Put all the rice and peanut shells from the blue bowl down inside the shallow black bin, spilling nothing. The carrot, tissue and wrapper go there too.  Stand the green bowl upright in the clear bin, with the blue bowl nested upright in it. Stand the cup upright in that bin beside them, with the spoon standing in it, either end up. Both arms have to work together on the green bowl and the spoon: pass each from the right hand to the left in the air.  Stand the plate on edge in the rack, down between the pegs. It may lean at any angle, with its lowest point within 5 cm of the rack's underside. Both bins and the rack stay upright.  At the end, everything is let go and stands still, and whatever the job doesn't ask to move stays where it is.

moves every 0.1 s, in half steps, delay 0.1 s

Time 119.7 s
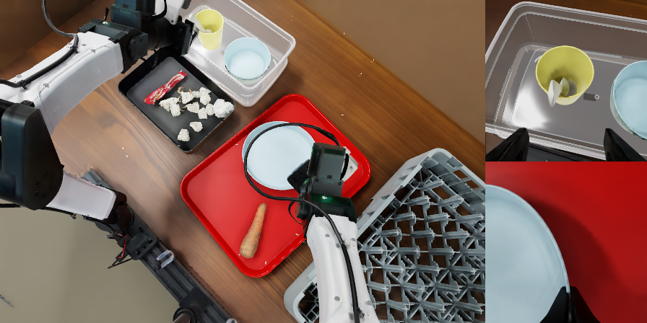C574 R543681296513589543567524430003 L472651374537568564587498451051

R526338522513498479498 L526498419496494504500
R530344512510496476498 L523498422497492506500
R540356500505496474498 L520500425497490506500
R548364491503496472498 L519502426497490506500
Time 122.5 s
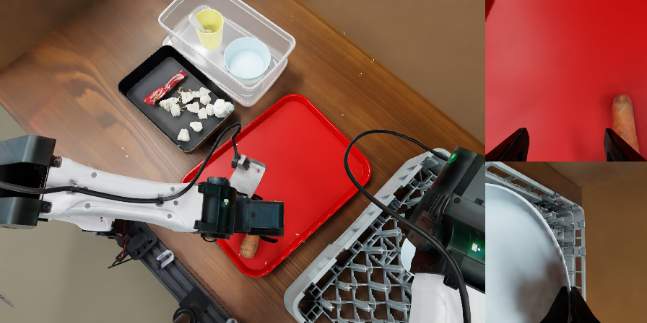C574 R601621253585550484540418459003 L502674281514593533591501459051

R504474465483502483498 L532494450497490494500
R501464473494502486498 L529492456497492494500
R500456475500502489498 L526492459497494494500
R500454477503504489498 L526492459497496494500
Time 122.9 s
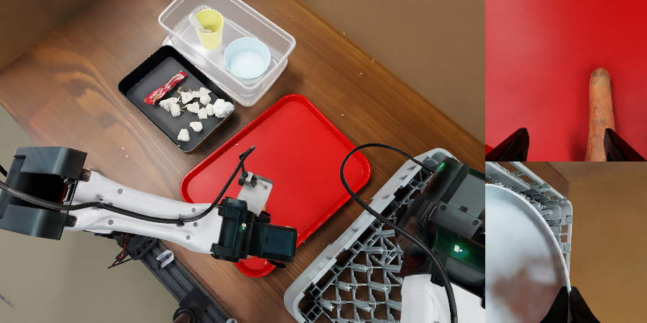C574 R602624250588544480537412469003 L505676273512594531593501462051

R500456480504504490498 L522492466499496496500
R500458480504504490498 L521490470
R500458480504504490498 L520490477499498496500
R500464483506502491498 L520490477
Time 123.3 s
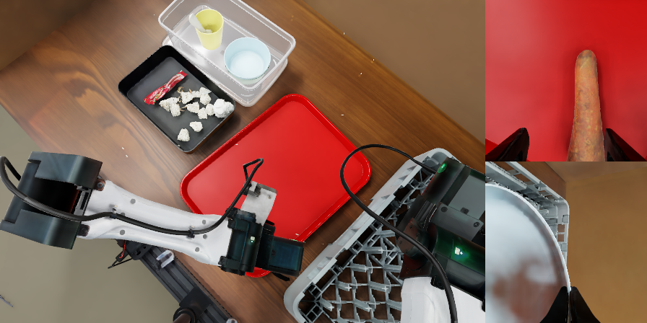C574 R602623249588543479536412470003 L506677269511595529593501464051

R500474489503502494498 L518490476
R503488494 L520490474
L518490476500500497500
L517488483
